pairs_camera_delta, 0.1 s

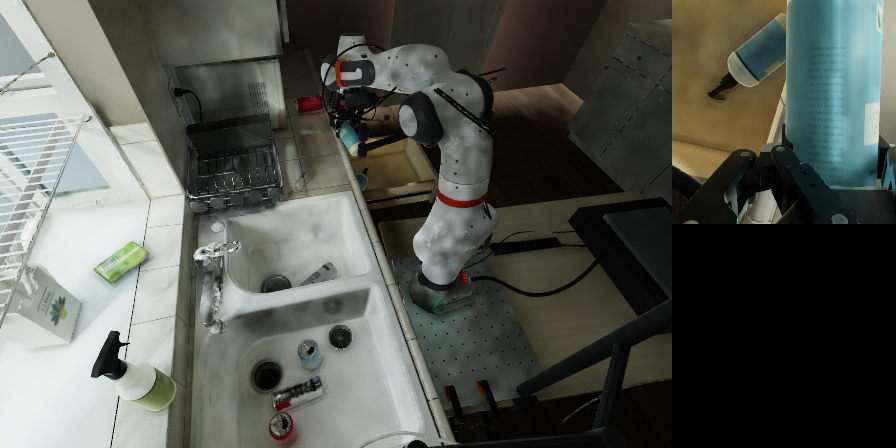R 33 -347 1282, -4 70 71, -88 32 -36, 53. Camera 900, 0 -62 -78

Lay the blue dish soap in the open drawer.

position x=+32 y=-9 z=+38 rotation rx=-3.3 ry=+5.0 rz=+6.6 grip=-40
